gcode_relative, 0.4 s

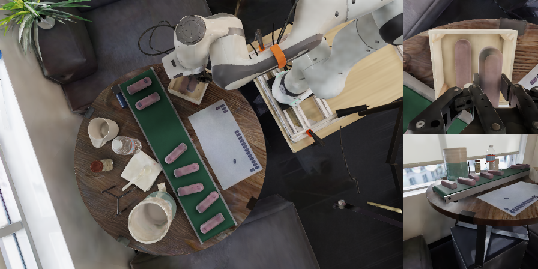R 412 -159 104, 1 0 -100, -65 76 -1, 29. Camera 510 96 963, -3 -7 -100, -89 45 0

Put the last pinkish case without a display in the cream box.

G91 G1 X-0.2 Y-1.0 Z-39.7 A0.0 B0.0 C0.0 S0.0
